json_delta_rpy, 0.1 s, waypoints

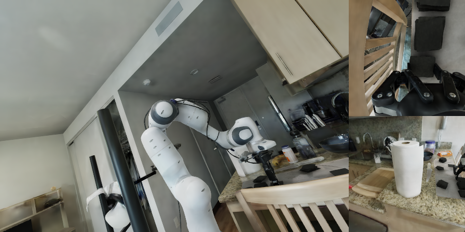R 415 -30 19, -3 -1 -100, 80 60 -2, 54. Camera -203 -599 346, 41 89 22, 87 -31 -38

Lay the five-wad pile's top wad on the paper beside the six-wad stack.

{"arm": {"position": {"x": 8.1, "y": 1.1, "z": -6.0}, "rotation": {"roll": 0.6, "pitch": -1.2, "yaw": 0.3}, "grip": 0.48}}
